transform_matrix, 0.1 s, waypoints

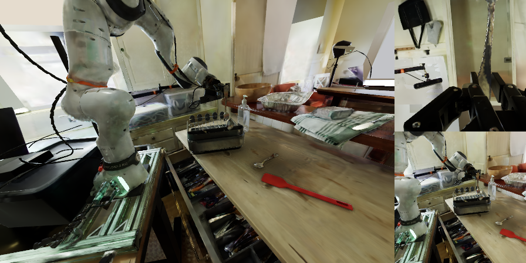R 466 116 344, 17 -96 -23, 98 16 8, 19. Camera 291 -451 451, 5 90 -43, 99 -11 -11
matrix: 0.039 0.984 0.175 0.466 0.238 0.161 -0.958 0.116 -0.971 0.079 -0.228 0.344; gripper: 0.019

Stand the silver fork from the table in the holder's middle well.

matrix: 0.004 0.991 0.137 0.444 0.271 0.131 -0.954 0.108 -0.963 0.041 -0.268 0.329; gripper: 0.000
